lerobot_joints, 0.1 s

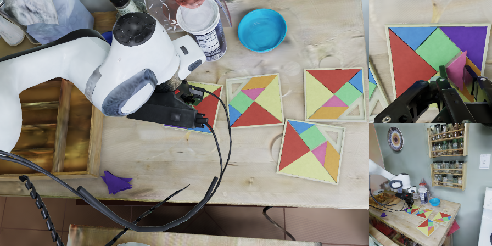R joints 82 41 -73 -141 64 135 -33, 448 16 22, 0 1 -100, 16 99 1, 28. Camera 144 -205 856, 28 24 -93, 7 -97 -23
{"j1.pos": 81.7, "j2.pos": 41.4, "j3.pos": -73.2, "j4.pos": -141.3, "j5.pos": 64.4, "j6.pos": 134.9, "j7.pos": -33.0, "grip.pos": 32}

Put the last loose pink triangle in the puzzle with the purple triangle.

{"j1.pos": 80.7, "j2.pos": 41.9, "j3.pos": -72.5, "j4.pos": -140.8, "j5.pos": 64.2, "j6.pos": 134.9, "j7.pos": -33.2, "grip.pos": 21}
